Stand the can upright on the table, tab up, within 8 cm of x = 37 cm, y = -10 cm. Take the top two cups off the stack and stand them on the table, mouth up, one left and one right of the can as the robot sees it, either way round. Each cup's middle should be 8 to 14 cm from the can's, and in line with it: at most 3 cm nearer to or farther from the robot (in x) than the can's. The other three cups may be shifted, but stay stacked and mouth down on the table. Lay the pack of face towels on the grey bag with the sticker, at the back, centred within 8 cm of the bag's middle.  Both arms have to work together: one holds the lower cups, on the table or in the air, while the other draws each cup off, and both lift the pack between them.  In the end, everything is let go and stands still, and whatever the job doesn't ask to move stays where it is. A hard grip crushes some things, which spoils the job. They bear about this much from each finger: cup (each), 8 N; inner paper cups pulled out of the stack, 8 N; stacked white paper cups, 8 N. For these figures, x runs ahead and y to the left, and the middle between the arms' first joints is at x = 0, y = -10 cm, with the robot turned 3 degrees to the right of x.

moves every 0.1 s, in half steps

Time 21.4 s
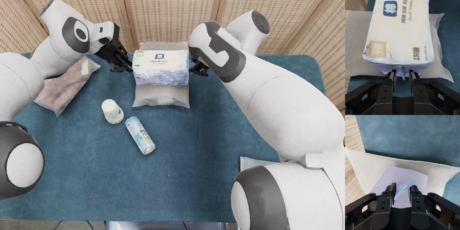C568 R523685378457588519502523403022e552584256 L465689380557582498502497400022e423596268

R494518540 L527488519508500487500
R493516538 L528484516506502487500
R495514537 L528480516506502487500
R495514537 L528480516506502487500
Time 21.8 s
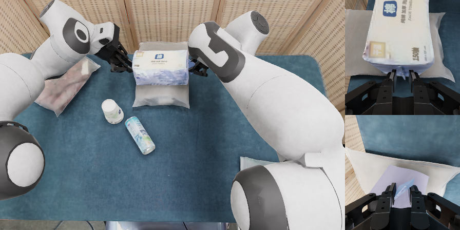C568 R523685378457588520502523403022e552585256 L465689380557582499502497400022e423596269

R495514537 L528480516506502487500
R494514535 L528480516506502487500
R495510531 L527482512506500487500
R492506528 L526488509503500491500
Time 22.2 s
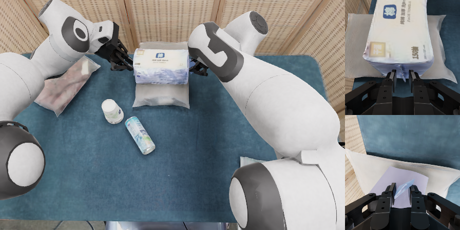C568 R523686380457588520502523403022e552586258 L466688382558581500502499400022e423597269

R491500524 L525492505501500491500
R490498522 L523492505502500493500
R490498522 L523492505502500493500
R490498522 L523492505502500493500
R490498522 L522494503502500493500
R490498522 L524494503502500493500
R490498522 L522494503502500493500
R490498522 L522494503502500493500
R490498522 L522494503502500493500
R490500522 L524494503502500493500
R490498522 L524494503502500493500
R509496522 L503490503502500493500
R526494521 L484488503502500493500
R541468523 L470458503502500493500
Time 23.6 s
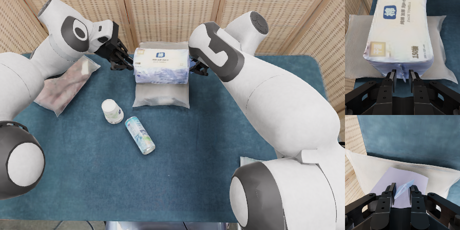C568 R524687380457588520502523403022e553587258 L466687382559581501502499400022e423596268

R555442520 L456426501502500493500
R555398520 L450386501500500494540
R552360517 L449354497501500496540
R529370497498510492540 L431384482499498492540
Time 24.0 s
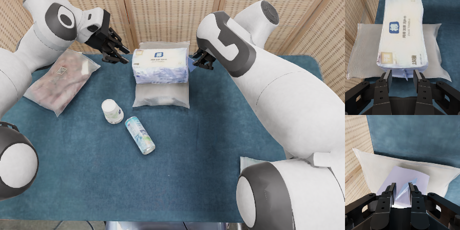C568 R527677382456588520502523403023e554585256 L462674384562579501501500400042e421595267

R505396477493518485540 L413426471496496489540
R488430462488524481540 L397474459493494483537
R492464463490520482538 L415502462493496485524
R492480456488520483526 L424510445495494483512
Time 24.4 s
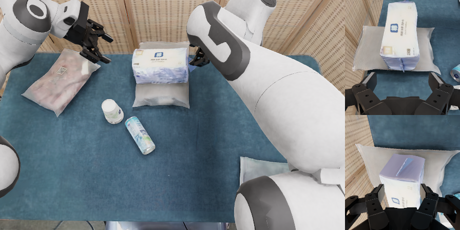C568 R521667378462590518495518402066e551579252 L450668381567575501503498400085e415591264

R499486456490524480514 L438506430496490482500
R500484454489528478500 L439502412498488480500
R506478465492524482500 L447496418500490485500
R501476464492524482500 L446492408500486487500
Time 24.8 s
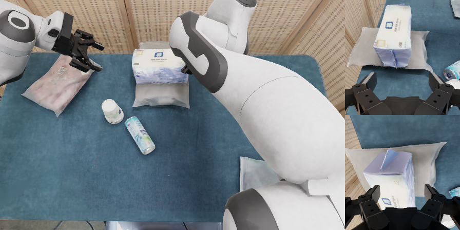C568 R515668372470594515487511401074e546576248 L443670374575566503507496400085e409587260

R501476462492526482500 L447492399502482487500
R497478457491528480500 L448494389502480487500
R503478463493524483500 L454498401501482491500
R501480462493524483500 L454498395502480493500
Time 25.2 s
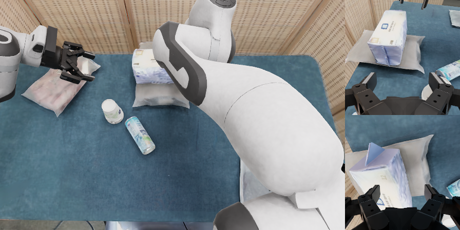C568 R509669366478597512477507403074e542574245 L437669364580559509515495401085e406579252

R500482460490526482500 L457498392504476492500
R496484455489528478500 L457500384505474490500
R504482465492522482500 L463502396505478494500
R499484465492522482500 L461502391505476496500
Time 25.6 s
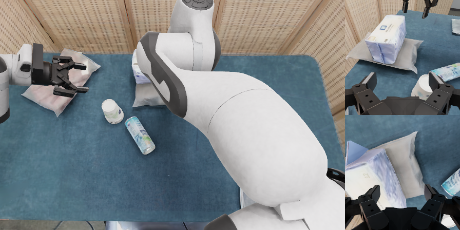C568 R503670360486599508468503405074e538573243 L433669354583552520525496403085e405572243

R499486463492524482500 L462500388505474496500
R495488459490528480500 L462502382507470496500
R503486470493524483500 L469502395506476498500
R499488471493524483500 L467504389504474499500
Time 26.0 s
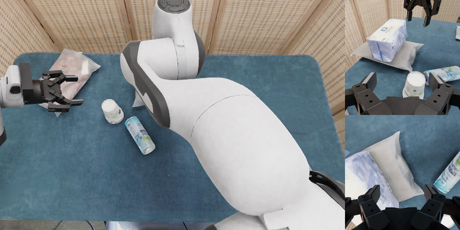C568 R497672353493600502458499409074e534573242 L429669343584545531536498407085e407565234

R499492471492526482500 L466504387506470498500
R494498466491528480500 L464504379508466498500
R500494479495522483500 L469504395504474501500
R491502478493524479500 L476504417501482504500
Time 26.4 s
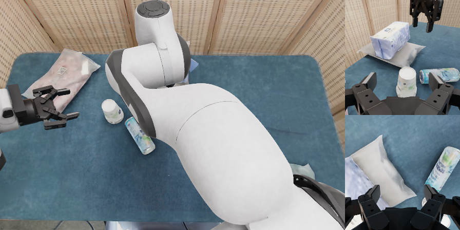C568 R491674345499600496449496414074e531573240 L426669332580540543548499412085e410560227

R486510475491530478500 L484500444500490506500
R486514481491530478500 L490498463499494504500
R476520483490530476500 L492500469499496504500
R472524484490530474500 L491502471
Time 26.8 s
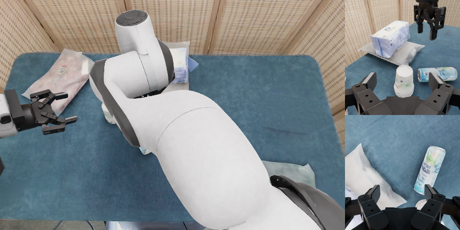C568 R486677337505599488439494421074e528575240 L425669329579541545549499413085e412559225

R476522491492528475500 L492502473
R472526492492528475500 L491500478
R473526494492530475500 L494498487
R475524495492528475500 L496498495
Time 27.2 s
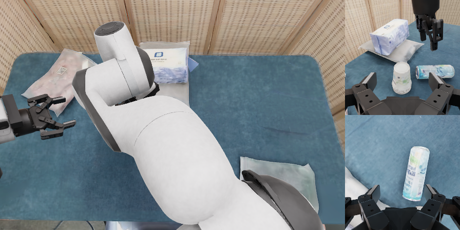C568 R478683329512597479429493430074e522580241 L424669326578542546551500414085e414557222

R486514509496522482500
R488510514499518484500 L501502504
R492506515498518488500 L502504506
R492504513498518488500 L502504506
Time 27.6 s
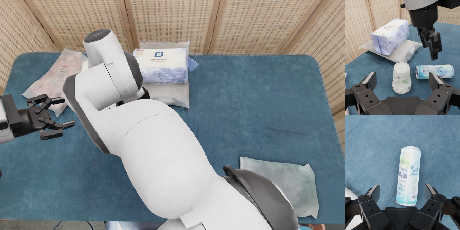C568 R474688325517595473423496436074e517585243 L424668325578543546551500414085e415557222

R492502513499516490500 L502504506
R490502514499514492500 L502504506
R490500516500514494500 L502504506
R490498516500514494500 L502504506
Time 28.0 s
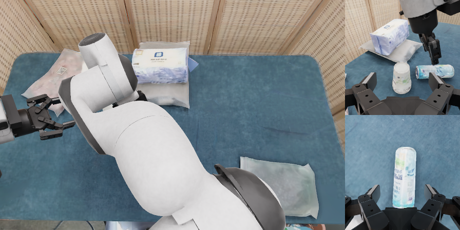C568 R472691322520593470420498440074e515588244 L424668325578543546551500414085e415557222

R493496517500512494500 L502504506
R493496517501512496500 L502504506
R493494517501512496500 L502504506
R496492520501510497500 L502504506
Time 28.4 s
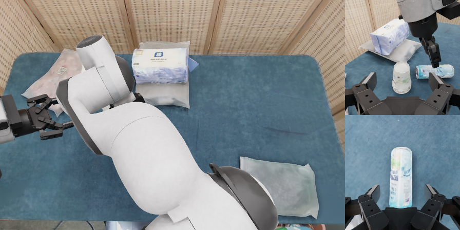C568 R470692321521592468418499443074e514590245 L424669325578543546551500414085e414557222

R501488523501508497500 L501502504
R502486525504508499500 L499502504
R503486524504508499500 L499500504
R503486524504508499500
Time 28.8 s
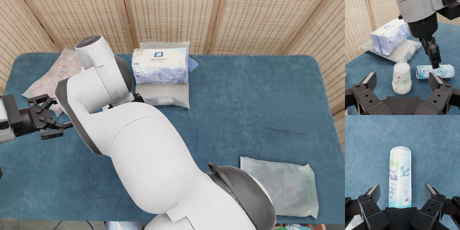C568 R470692321521592468417499444074e514591245 L424669326578542546551500414085e414557222

R505488523502506499500
R505492517
R504498511
R501502504
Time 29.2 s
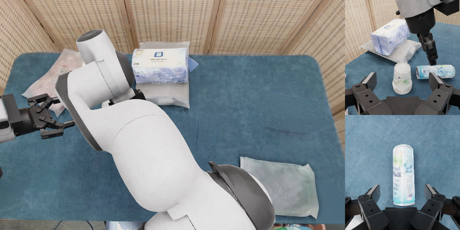C568 R470691324520593468416500446074e514592246 L424669326578542546551500414085e414558222

hold
hold
hold
hold
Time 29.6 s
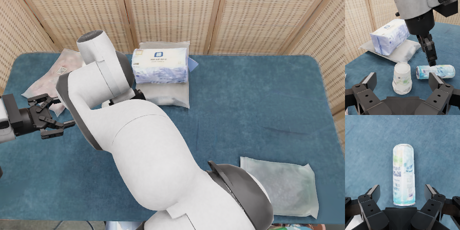C568 R470691324520593468416500446074e513592246 L424669326578542546551500414085e414558222

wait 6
R503526489
R507554477500498500500
R507560477
R512578473
R516584472
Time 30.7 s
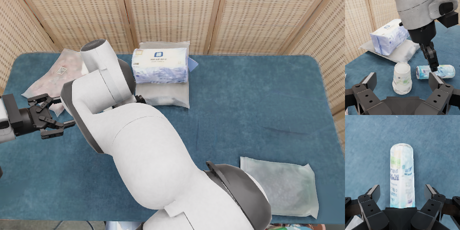C568 R471698321521592467416500446074e513593246 L424669326578542546551500414085e414558222

R517578474
R516570476
R513554481
R508540487
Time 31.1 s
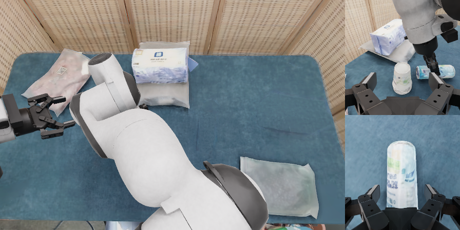C568 R473708318521592467416500446074e512593246 L424669326578542546551500414085e414558222

R506526492
R503516495
R501512496503498501460
R501510496503498501460
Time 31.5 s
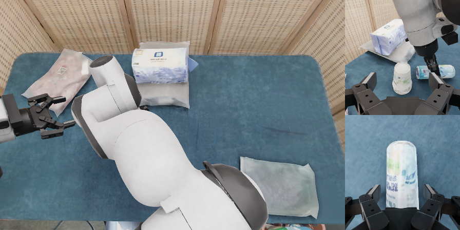C568 R474709317521592467416500446071e512594246 L424669326578542546551500414085e414558222

R501510496503498501460
R501510496503498501460
R503504497503498501460
R503504497503498501460
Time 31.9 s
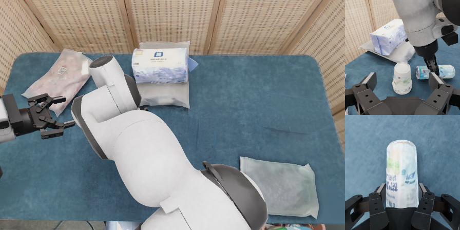C568 R473709318521592467416500446051e512593246 L424669326578542546551500414085e414558222

R503504497503498501460
R503504497
R503504497
R503504497
R503504497
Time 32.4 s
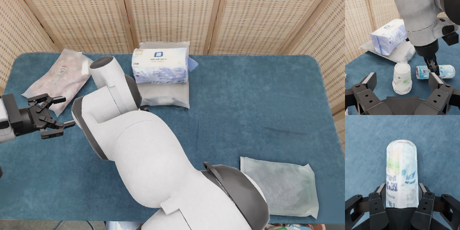C568 R473709318521593468416500446051e512593246 L424669326578542546551500414085e414558222

R503482497
R503460495
R503422497
R502384499
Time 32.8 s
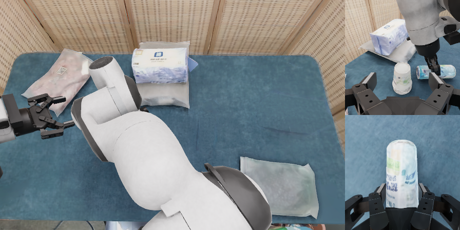C568 R473707317520593469416500446051e513591245 L424669326578542546551500414085e414558222

R504390501
R510410499
R515442500
R516466499496498495490
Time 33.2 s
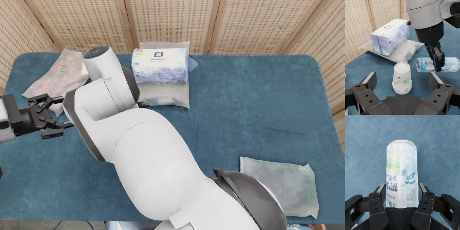C568 R471697317518594470416498446051e515586243 L424669326578542546551500414085e414558222

R518478498496498493490
R517478501498498492490
R512478505498498494490
R504480507
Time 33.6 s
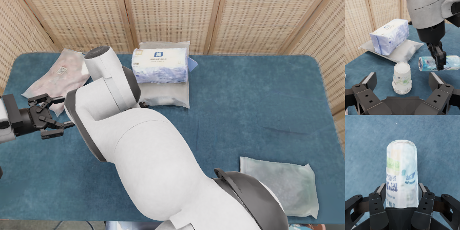C568 R474696316520593468416500445051e515586242 L424669326578542546551500414085e414558222

R498482507
R496488508
R497496505
hold
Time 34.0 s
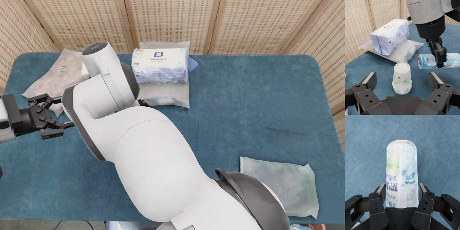C568 R474694317521593468416500445051e515586242 L424669326578542546551500414085e414558222

R500506500
R500506500
R500506500
R500506500
R500506500
R500506500
R500506500
R500504500
hold
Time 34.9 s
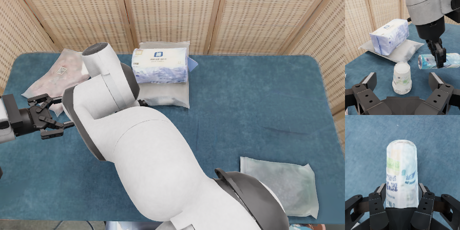C568 R474694317521592468416500445051e515586242 L424669326578542546551500414085e414557222

hold
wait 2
R502480512506492513490
R505460523510484526490
R509442529514476538490
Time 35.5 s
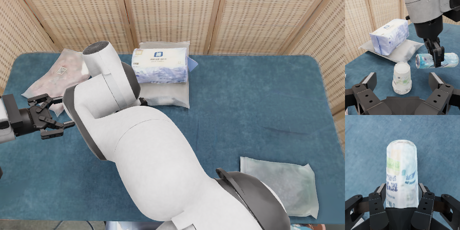C568 R473694319519594471418499442051e515586242 L424669326578542546551500414085e414557222

R517428520515474546490
R518424505514474550490
R517426493512476551490
R515436481512476551490
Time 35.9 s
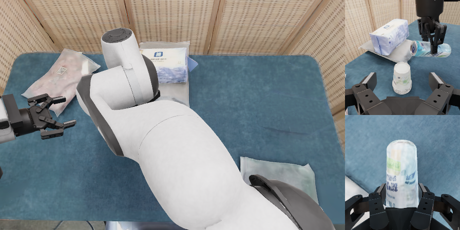C568 R475685327504598481429489430051e523577240 L424669326578542546551500414085e414557222

R512444477512474551490
R510454474514474550490
R510458472516474550490
R511464469516476550490
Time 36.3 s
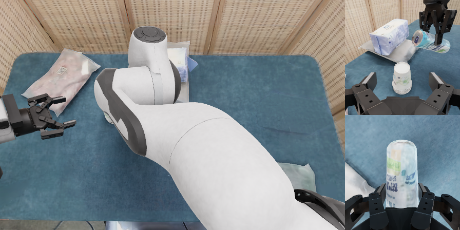C568 R477679327480597486446478419051e533569235 L424669326578542546551500414085e414557222

R512464465516476550490
R515468462518476549490
R516472459517476547490
R517476455519478546490
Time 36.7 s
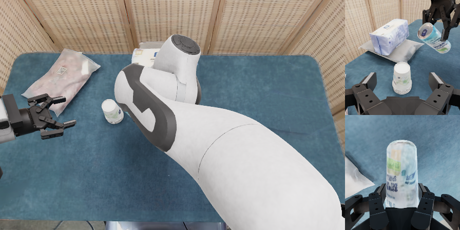C568 R478676324462592488463473411051e538565232 L424669326578542546551500414085e414557222

R516480451519478546490
R517486446519478546490
R516490445518478545490
R517494440518478545490
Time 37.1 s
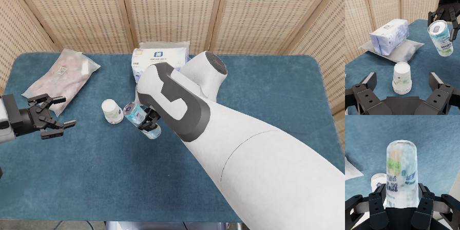C568 R480676319443581489482474405051e543562229 L424669326578542546551500414085e414557222

R517496434518478545490
R515500428516478545490
R516502426516478545490
R515506422517478547490
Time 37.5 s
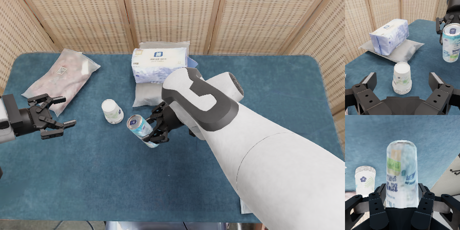C568 R482679311428568485501480402051e547561229 L424669326578542546551500414085e414557222

R514510420517478547490
R513520416517480547490
R511528417517480547490
R505522442511488534490
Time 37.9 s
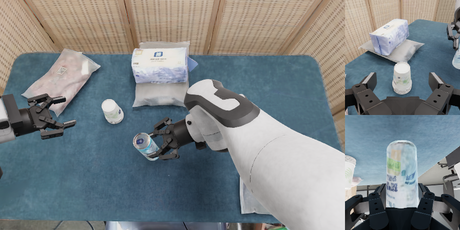C568 R485683297417551478521491403051e550562231 L424669326578542546551500414085e414557222

R503530455509492529490
R497532465508494525490
R494530468505496523490
R495526472505498522490
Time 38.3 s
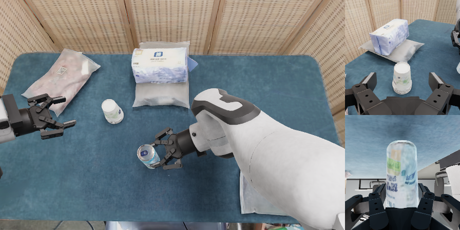C568 R486688291414543474528497404051e551565236 L424669326578542546551500414085e414557222

R495526485503502516490
R496522493502504512490
R494516500501506510490
R492512502501506508490
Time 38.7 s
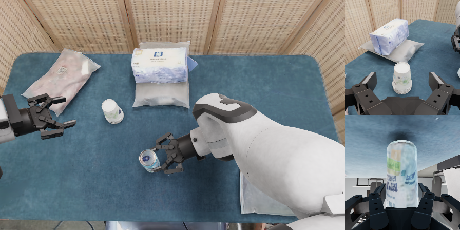C568 R487693288413541473529499404051e551567239 L424669326578542546551500414085e414557222

R491512505501506508490
R492512507501506508490
R490514509501506508490
R491512511500506506490
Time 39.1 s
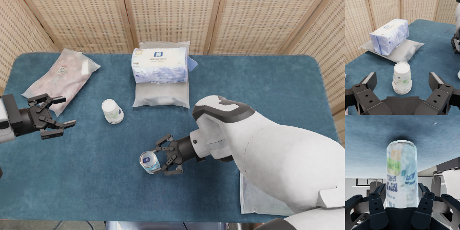C568 R487695287413540472530499405051e551568241 L424669326578542546551500414085e414557222

R492506513500506506490
R492502513502506506490
R492500513502506506490
R492498513502506506490
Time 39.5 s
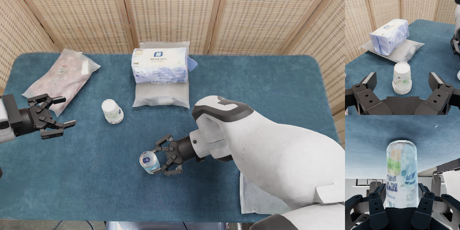C568 R487696288413540472530499404051e551569242 L424669326578542546551500414085e414557222

R493498511502508506490
R495500510502506506490
R497502505
hold
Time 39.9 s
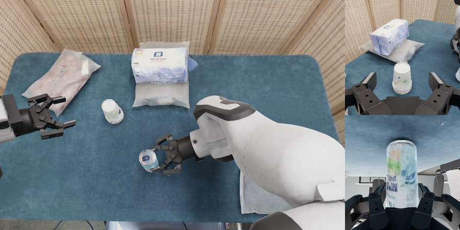C568 R486696289411538475527500404051e551570242 L424669326578542546551500414085e414557222

hold
hold
hold
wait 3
R500498500500500500534
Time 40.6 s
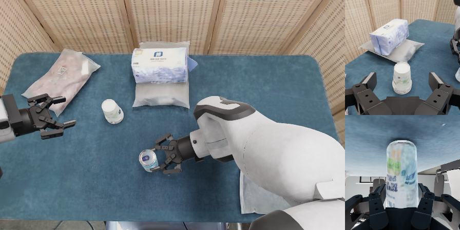C568 R486696289411538475527500404051e551570243 L424669326578542546551500414085e414557222

R500498500500500500534
R500498500500500500534
R502500499499500498525
R503500497499500498513
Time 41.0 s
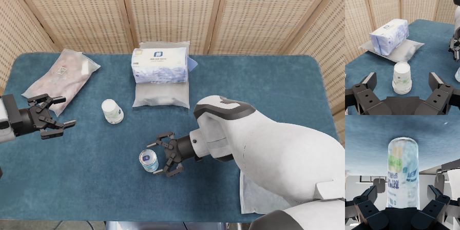C568 R485696290411537475527501404084e551570243 L424669326578542546551500414085e414557222

R503502495
R503502495
R503502495
R503502495
R503502495
R503502495
R503502495
R503502495
R515496500 L512526505505498494500
